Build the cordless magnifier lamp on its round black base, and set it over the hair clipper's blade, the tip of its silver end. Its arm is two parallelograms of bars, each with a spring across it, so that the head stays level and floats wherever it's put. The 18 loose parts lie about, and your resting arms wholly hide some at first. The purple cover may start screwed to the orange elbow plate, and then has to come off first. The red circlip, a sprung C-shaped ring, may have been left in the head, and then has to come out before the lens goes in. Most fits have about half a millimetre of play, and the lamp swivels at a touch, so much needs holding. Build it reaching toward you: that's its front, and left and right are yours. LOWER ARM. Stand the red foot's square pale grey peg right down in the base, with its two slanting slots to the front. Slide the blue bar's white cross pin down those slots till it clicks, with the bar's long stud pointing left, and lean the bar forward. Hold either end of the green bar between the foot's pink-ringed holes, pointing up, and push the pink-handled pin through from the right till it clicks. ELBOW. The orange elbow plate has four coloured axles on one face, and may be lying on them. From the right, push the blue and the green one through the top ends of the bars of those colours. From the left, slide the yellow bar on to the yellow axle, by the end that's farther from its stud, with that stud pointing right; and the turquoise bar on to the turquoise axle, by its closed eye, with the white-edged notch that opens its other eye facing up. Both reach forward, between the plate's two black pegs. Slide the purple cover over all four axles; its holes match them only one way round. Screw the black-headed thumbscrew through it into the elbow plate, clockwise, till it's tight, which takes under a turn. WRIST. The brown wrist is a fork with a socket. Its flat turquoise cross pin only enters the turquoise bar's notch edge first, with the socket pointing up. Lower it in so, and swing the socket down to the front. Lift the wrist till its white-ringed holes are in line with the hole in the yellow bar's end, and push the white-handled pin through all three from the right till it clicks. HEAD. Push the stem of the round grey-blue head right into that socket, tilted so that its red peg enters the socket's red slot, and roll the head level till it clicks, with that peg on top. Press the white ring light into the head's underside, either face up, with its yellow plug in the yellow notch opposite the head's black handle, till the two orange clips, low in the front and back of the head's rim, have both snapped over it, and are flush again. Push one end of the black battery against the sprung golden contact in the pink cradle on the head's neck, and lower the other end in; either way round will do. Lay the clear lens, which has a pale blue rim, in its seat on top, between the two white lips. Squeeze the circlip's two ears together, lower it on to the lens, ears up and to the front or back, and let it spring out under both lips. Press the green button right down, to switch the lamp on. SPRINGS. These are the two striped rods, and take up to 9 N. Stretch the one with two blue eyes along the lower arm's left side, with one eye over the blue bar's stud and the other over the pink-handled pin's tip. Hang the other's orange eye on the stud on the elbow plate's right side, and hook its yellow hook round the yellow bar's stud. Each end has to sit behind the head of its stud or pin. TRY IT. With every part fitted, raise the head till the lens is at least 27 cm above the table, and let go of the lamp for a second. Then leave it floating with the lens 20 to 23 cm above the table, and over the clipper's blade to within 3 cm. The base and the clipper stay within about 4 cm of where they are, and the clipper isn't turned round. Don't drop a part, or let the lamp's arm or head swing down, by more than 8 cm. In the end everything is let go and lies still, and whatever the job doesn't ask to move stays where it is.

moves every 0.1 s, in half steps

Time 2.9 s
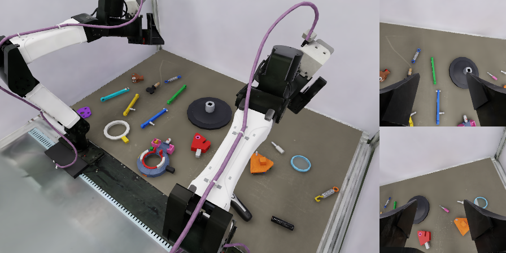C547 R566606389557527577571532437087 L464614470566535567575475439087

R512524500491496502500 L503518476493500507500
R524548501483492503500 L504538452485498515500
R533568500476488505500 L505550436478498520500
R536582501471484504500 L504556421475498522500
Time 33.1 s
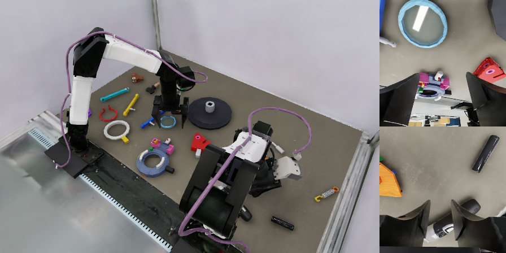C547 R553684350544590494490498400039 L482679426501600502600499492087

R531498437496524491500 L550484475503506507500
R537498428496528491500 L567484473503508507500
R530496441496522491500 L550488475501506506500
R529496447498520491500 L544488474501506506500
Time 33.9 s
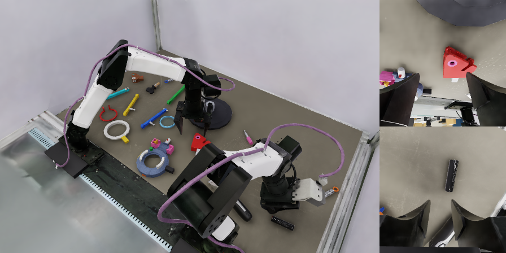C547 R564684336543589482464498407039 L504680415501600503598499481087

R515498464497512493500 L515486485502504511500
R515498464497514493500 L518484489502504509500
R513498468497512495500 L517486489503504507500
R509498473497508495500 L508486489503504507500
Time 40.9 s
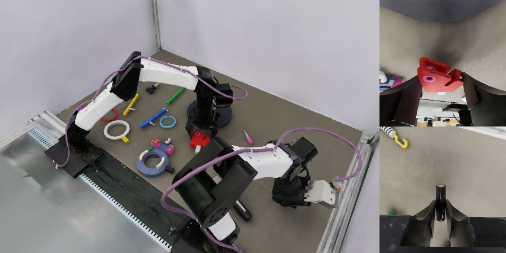C547 R573683341546588491460512409018 L512683412500600502597500476070

R518462604532492492490 L499458516504508489490
R521466580526496491490 L499470514504506493490
R523462586529494489490 L495482513505508495490
R522458594531494490490 L495490513505510495490
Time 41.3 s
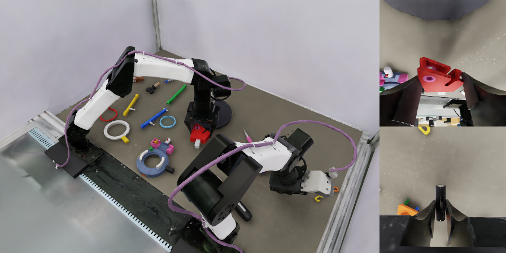C547 R572682351546589502463521409018 L511678414504600503597496475070

R519454610535490489490 L493492515506510493490
R521458590529494489490 L497490514506508493490
R516458591531494490490 L503486515506510489490
R511456596532492492490 L509488516509510487490
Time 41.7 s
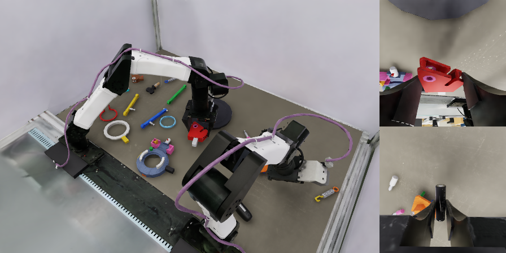C547 R571680362545588513468530410018 L509676414506600503596495472070

R508454614537490491490 L504492519509510487490
R511454594530492492490 L505494517508508489490
R507454595532492492490 L506494520508508489490
R502452598534492495490 L508494520509510487490
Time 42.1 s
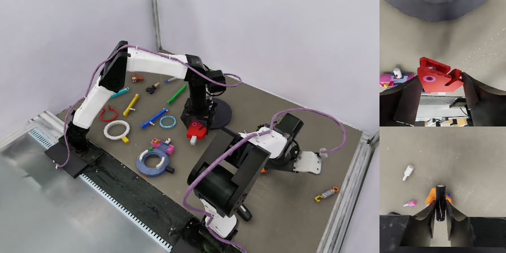C547 R569679373544587525472539412018 L508675415510599504595492469070

R493450613538488495490 L506494520509510487490
R499452594532492494490 L507496516508510489490
R495450595534492495490 L511492518509510487490
R490448598535490497490 L512494519509510487490
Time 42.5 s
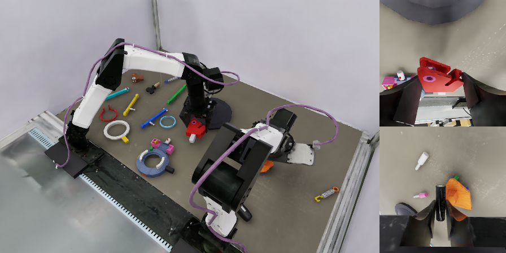C547 R565677384540584537477548416018 L508674417514599505593489465070

R481446613537486497490 L508494522509510487490
R489450596533488497490 L509494518508508489490
R484448597535490499490 L510490520509510486490
R478446598537490499490 L510488522510514482490
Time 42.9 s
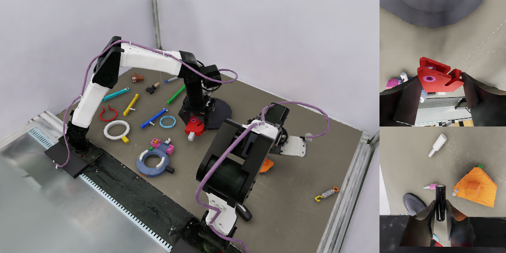C547 R561677393535581546480555419018 L507673418517598506592487462070

R468444610538486502490 L507488526510516480490
R458444616540482504490 L510482531511520476490
R456440616542482504490 L515476536512522470490
R453438613542484504490 L517476536515526468490
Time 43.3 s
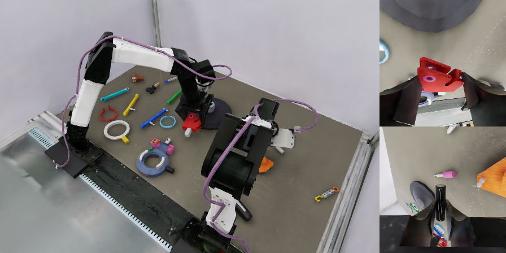C547 R552676406525577559484563424018 L504670423526596509587481455070

R447438610542482506490 L520474535515528466490
R441438608542482506490 L524474533515530464490
R444438605541482508490 L526474532513530464490
R439440600541482508490 L528472534514534460490
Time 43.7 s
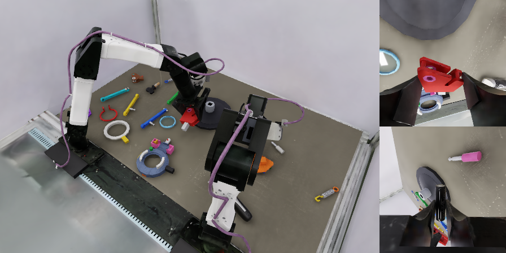C547 R543675415516572567487569429018 L503667427537592510580474445070

R435438597541482510490 L529468539517536457490
R439438590539482510490 L530464541518540451490
R442438582537484510490 L535460540521542449490
R450442574535486509490 L541458539521544447490
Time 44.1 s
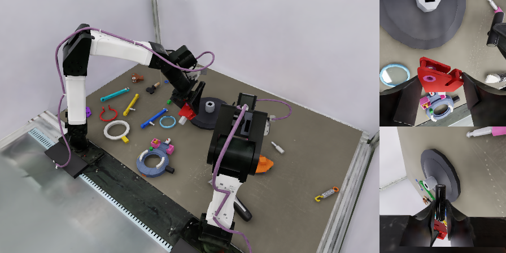C547 R533675423505567574487574434018 L501664433552585509566466433070

R456444567533488507490 L543456537523546446490
R470446555530490504490 L544458533523546446490
R485446546526494501490 L544458533523546446490
R494448538522498500490 L547454532524546444490
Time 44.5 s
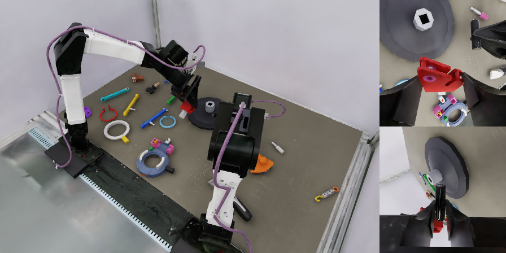C547 R528674427500562578487578438018 L501661438568573505548461421070

R499450535521498498490 L547452530524548444490
R498454530519498498490 L546452526524548442490
R498456530517498497490 L546450524524548442490
R499460526515500497490 L547452520526548442490
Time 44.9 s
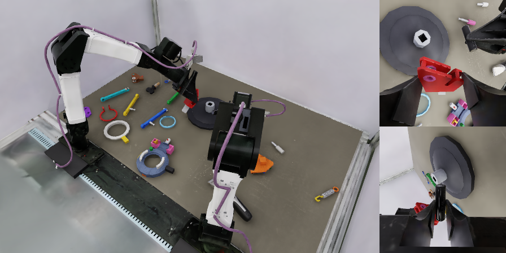C547 R528671429500559581488580441018 L502658443581559497526459412070

R500468522511500498490 L547452520526548442490
R500482512506500499490 L547456518526550442490
R502494502 L546468515526550444490
L544482515523550448490
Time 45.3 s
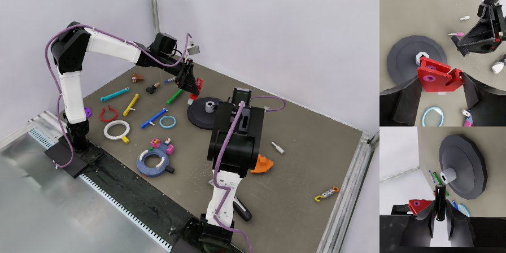C547 R528668431500555583488583445018 L506651448591538485498466406070

R501504496 L542490513523548449490
R501504496 L541490510523548449490
R501506496 L543482511525548446490
R501504496 L545476509528548444490
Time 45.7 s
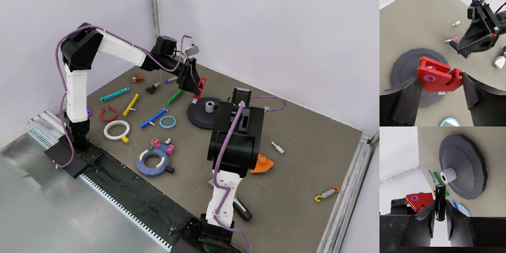C547 R528668431500555583488583445018 L508653450593525472480471406070

R501504496 L547472510528548442490
R500504498 L549470508530548443490
R501504496 L548476506530548443490
R500504498 L539490500526540452490
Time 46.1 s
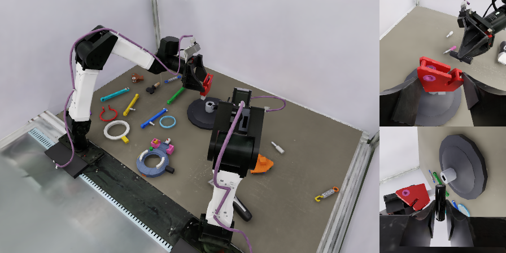C547 R528668431500555583488583445018 L514652453590508457459486410070

R501504496 L527504495520530463490
R500504498 L516512491513522474490
R500504498 L516512493510518480490
L515514495509514484490
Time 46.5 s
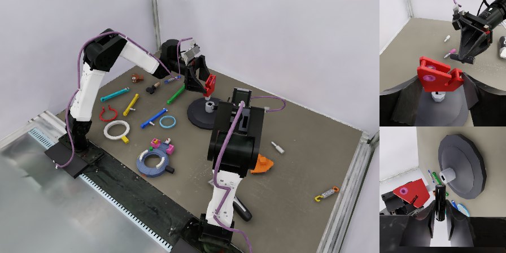C547 R528668431500556583488582445018 L516653453586501450450496414070

L517518497509512486490
L515524497507512487490
L513522498506510489490
L510520500504508491490
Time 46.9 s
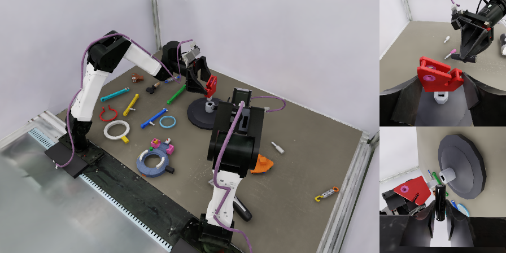C547 R528668431500556583488582445018 L516655453585499447447499415070

L508514500504506493490
L508510500503504495490
L508514500503504495490
L508514500
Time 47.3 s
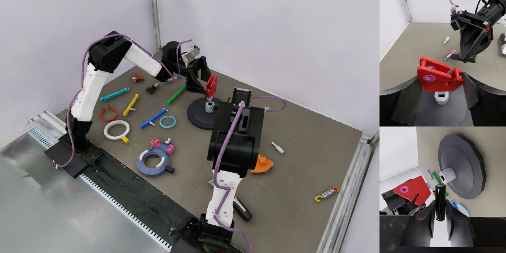C547 R528668431500556583488582445018 L517655453584498446446501416070

L508514500
L504510499
hold
L502496498
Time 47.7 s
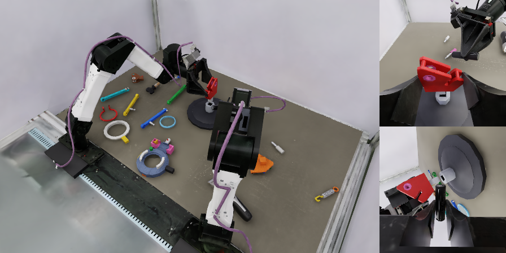C547 R528668431500556583488582445018 L517657453584498445445502416070

L502496498
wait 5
L499508496500502502490
L499514496499504504490
L499520494501506504490
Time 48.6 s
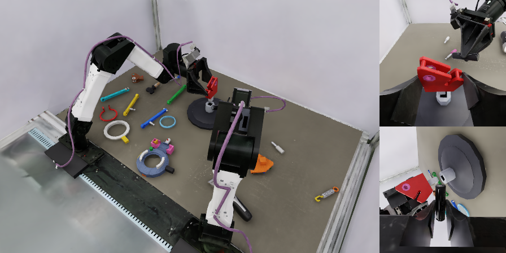C547 R528668431500556583488582445018 L517656453583497445445503417070

L499522494501508504490
L499520496501506504490
L499516496
L499512496
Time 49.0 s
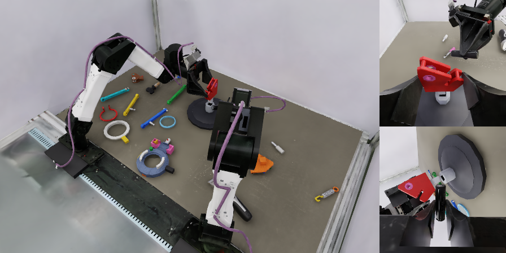C547 R528668431500556583488582445018 L517658453582499443443502418070

L499510496
L498508498
L500508498
L500506498
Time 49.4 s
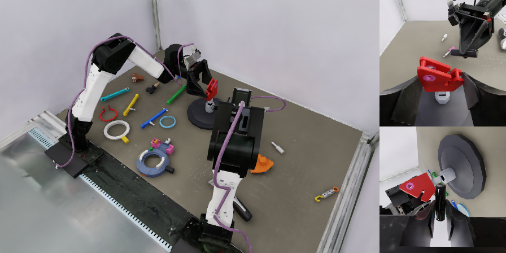C547 R528668431500556583488582445018 L517658453582499442442502418070

L500504498
hold
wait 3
L499504504
L496508507
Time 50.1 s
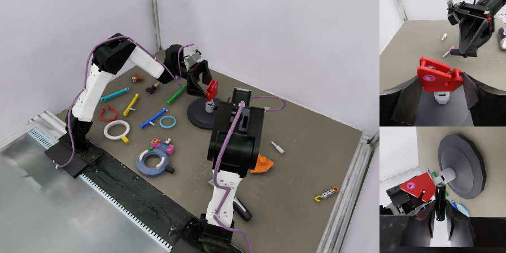C547 R528668431500556583488582445018 L517659452581499442442502419070

L496512507
L498512508
L498510508502496498490
L500510510
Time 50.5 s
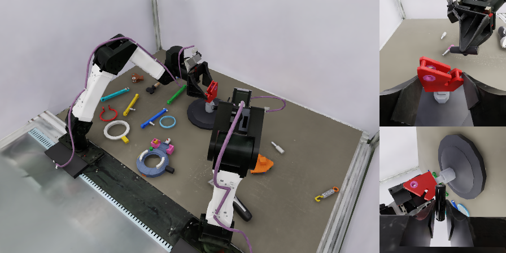C547 R528668431500556583488582445018 L517661452581500442442501419070

L500512508
L501514506
L501516506500494498490
L501516504500494498490
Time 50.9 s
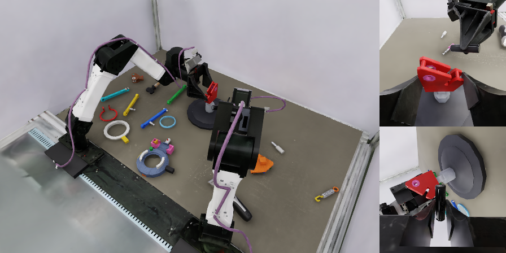C547 R528668431500556583488582445018 L517662452581500442442502419070

L499512504500494498490
L499510504500494498490
L499510504500494498490
L499510504500494498490
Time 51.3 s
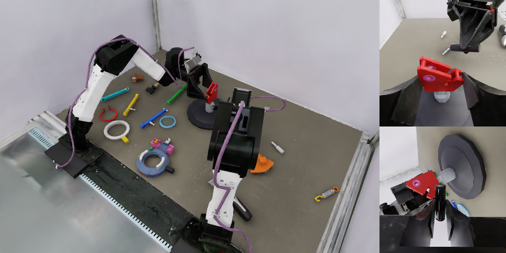C547 R528668431500556583488582445018 L517662452581499441441502419070

L499510504500494500490
L499510504
L499508504
L499506504
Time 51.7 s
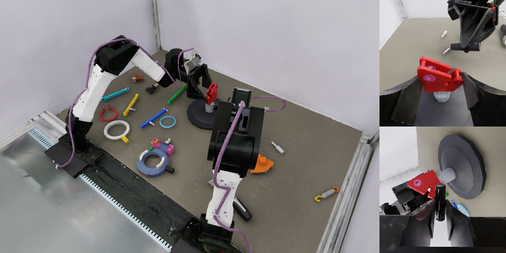C547 R528668431500556583488582445018 L517663452582499442442503418070

L499504504
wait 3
L499504504
L497508504500500500490
L497512504
L497516504
